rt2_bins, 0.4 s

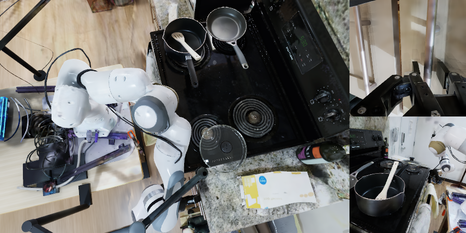R 386 -494 -87, 86 -1 -50, 50 -1 86, 31. Camera 287 -370 961, 7 28 -96, 97 -25 0

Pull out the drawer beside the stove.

0 128 128 128 128 128 128 167
